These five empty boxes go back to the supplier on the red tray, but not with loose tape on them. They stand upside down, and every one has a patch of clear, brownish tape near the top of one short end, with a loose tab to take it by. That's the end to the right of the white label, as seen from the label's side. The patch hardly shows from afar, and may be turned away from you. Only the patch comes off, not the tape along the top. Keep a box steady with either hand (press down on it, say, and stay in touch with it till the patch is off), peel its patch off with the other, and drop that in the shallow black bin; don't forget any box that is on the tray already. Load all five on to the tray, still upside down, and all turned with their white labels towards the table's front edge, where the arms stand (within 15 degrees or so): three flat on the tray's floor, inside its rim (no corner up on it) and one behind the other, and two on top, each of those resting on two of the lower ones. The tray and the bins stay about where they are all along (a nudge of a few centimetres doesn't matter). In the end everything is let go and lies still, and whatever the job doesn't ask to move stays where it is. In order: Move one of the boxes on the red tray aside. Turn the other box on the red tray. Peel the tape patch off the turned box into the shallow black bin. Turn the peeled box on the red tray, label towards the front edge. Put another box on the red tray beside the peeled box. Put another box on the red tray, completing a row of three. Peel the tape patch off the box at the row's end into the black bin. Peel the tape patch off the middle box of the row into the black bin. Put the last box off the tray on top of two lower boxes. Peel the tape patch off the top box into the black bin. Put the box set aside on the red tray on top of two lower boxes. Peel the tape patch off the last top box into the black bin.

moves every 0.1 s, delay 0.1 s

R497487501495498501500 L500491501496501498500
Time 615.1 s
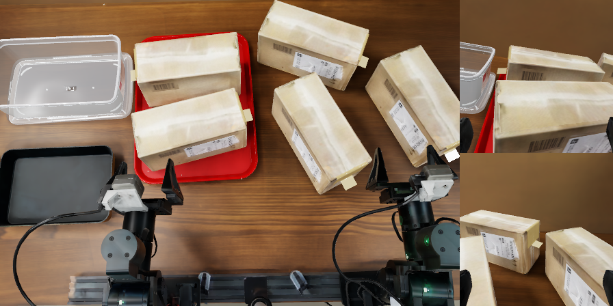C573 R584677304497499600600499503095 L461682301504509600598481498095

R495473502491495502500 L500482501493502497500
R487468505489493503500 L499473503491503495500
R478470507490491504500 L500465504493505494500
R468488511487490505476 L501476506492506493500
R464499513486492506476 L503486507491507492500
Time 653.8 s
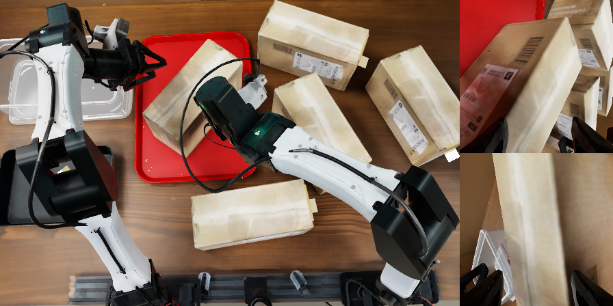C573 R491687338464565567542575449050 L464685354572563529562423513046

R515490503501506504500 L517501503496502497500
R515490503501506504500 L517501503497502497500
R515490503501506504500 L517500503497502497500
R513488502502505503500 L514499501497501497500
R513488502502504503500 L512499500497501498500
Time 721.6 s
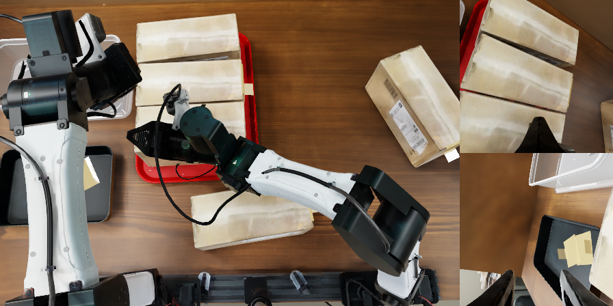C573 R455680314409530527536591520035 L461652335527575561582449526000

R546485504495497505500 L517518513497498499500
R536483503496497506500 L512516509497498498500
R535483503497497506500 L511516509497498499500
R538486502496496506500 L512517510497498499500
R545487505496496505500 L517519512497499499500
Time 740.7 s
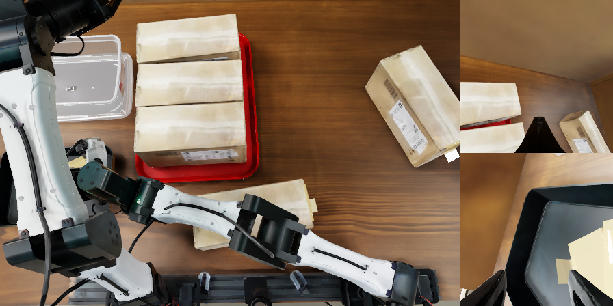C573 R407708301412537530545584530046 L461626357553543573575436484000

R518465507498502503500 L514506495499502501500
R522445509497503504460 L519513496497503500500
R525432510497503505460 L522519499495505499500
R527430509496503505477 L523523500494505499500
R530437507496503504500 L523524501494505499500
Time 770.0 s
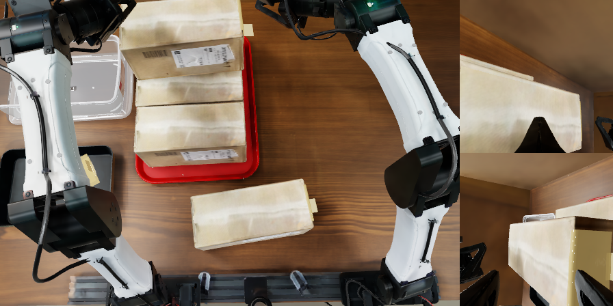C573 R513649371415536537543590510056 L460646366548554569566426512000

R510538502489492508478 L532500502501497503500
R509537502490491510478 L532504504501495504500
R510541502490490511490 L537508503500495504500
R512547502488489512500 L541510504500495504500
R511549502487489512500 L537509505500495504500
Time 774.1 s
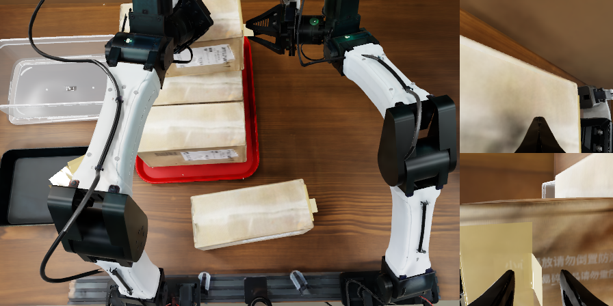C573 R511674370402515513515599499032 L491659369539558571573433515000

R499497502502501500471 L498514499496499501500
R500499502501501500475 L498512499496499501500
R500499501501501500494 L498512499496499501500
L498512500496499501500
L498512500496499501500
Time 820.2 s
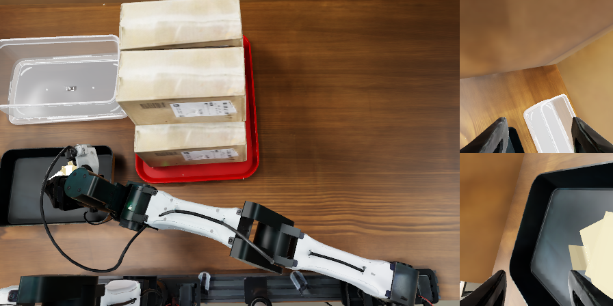C573 R404706296413541527548583530046 L356633271446544572536435567046

R498463500501500505500
R499469500501500505500
R500471500501500504500
R500472500501500504500
R500474500501500504500
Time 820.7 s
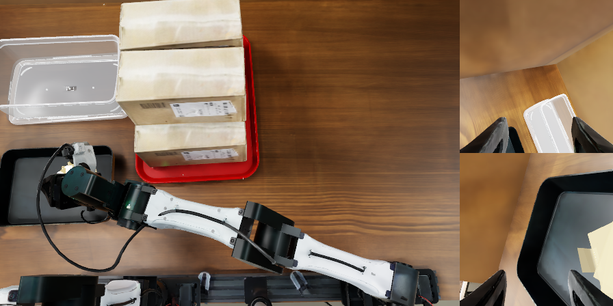C573 R403702296412539527547583530046 L356633271446544572536435567046

R500481500
R501493500
R500503500
R500509500
R500509500
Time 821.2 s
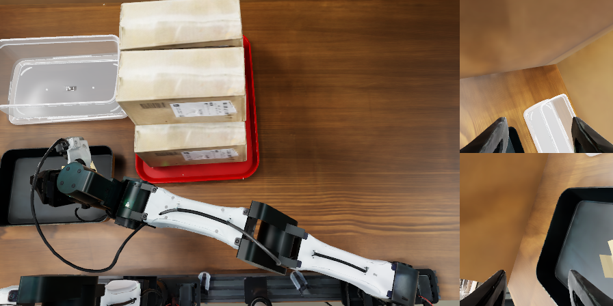C573 R403694296411535528543585531046 L356633271446544572536435567046

R501509500
R501509500
R501509500
R500508500
R500506500
R500506500
R500506500
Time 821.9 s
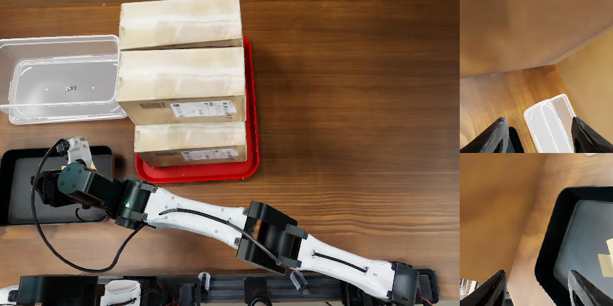C573 R403695296411535528543585531046 L356633271446544572536435567046

R500506500
R500505500
R500505500
R500505500
R500505500
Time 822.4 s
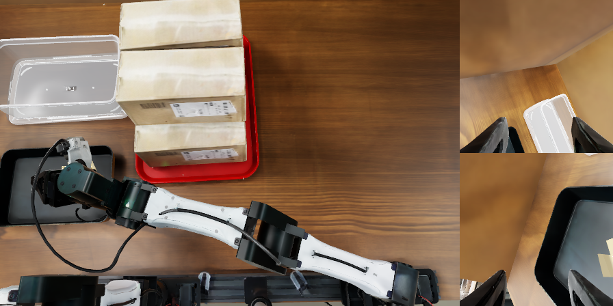C573 R403695296411535528543585531046 L356633271446544572536435567046

R500505500
R500505500
R500505500
R500505500
R500505500
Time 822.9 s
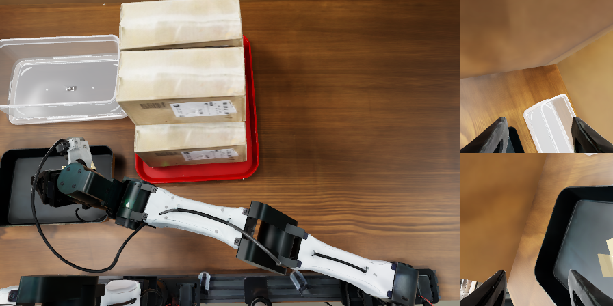C573 R403695296411535528543585531046 L356633271446544572536435567046

done
